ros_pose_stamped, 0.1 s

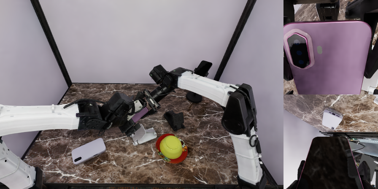R 280 18 198, -34 76 -55, -71 -59 -38, 72. L 257 49 178, 64 -37 -67, -72 -58 -37, 94. Camera -144 5 660, 76 0 -65, 0 -100 1
right_pose: {position: {x: 0.2804, y: 0.0176, z: 0.1976}, orientation: {x: -0.830, y: 0.294, z: 0.326, w: 0.343}}
right_gripper: {position: 0.0716}
left_pose: {position: {x: 0.2573, y: 0.0489, z: 0.1785}, orientation: {x: -0.791, y: 0.458, z: -0.406, w: 0.002}}
left_gripper: {position: 0.0944}

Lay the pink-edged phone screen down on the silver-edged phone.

right_gripper: {position: 0.0312}
left_pose: {position: {x: 0.2668, y: 0.0432, z: 0.1802}, orientation: {x: -0.786, y: 0.454, z: -0.419, w: -0.003}}
left_gripper: {position: 0.0950}
